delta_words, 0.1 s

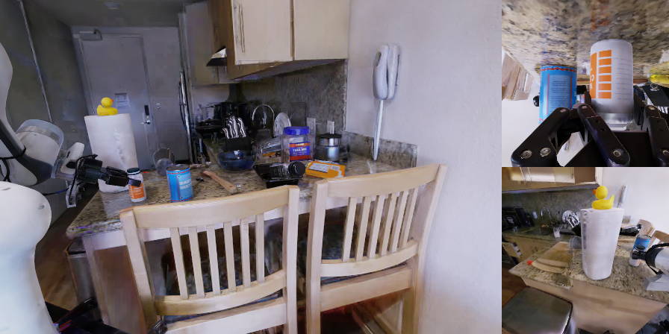R -398 263 840, 79 44 43, -47 0 88, 49. Camera 330, -1 27 96, 100 6 0

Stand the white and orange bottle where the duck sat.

R right 0 tipaway 0 close 40
